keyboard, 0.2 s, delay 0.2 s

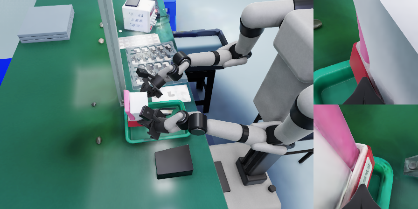R -75 744 636, -74 53 -41, -37 19 91, 0. L -66 742 505, -81 42 40, 34 -22 92, 0. Camera 834, 0 78 63, 100 0 0

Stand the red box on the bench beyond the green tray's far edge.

R> d1 f1 L> r1 s1
